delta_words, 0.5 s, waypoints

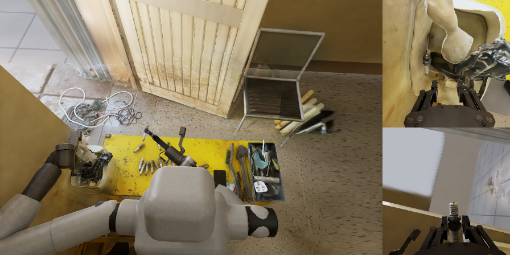R -195 960 451, -77 -12 63, 6 97 25, 23. L -481 989 274, -18 98 11, 97 16 16, 32. Camera 1284, 2 90 44, 100 -2 0

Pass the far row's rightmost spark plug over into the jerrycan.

R right 0 close 23 L right 122 up 31 away 70 tipaway 14 cw 14 tipright 26 open 5
